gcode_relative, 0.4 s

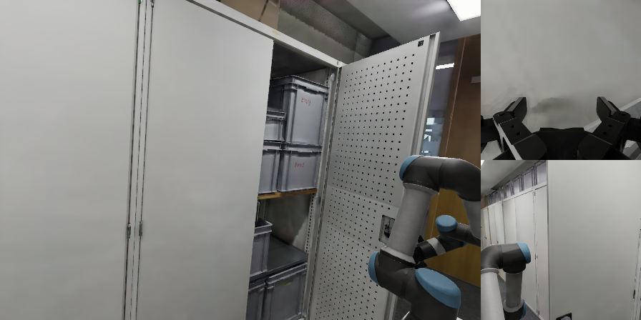R 227 -378 105, 64 51 -58, -46 -36 -81, 85. Camera -177 979 644, 80 -59 -9, -59 -81 9

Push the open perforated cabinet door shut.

G91 G1 X7.4 Y22.4 Z-0.1 A-0.4 B1.0 C-0.2 S84.9
